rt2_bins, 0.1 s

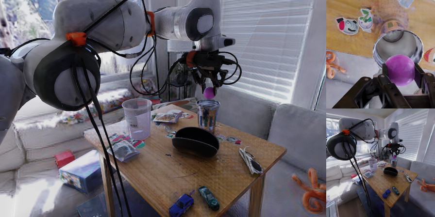R 778 -50 173, 22 3 -97, -18 98 -2, 43. Camera 125 -460 415, 64 66 -38, 71 -70 -2

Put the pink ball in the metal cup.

0 128 128 128 128 128 128 131
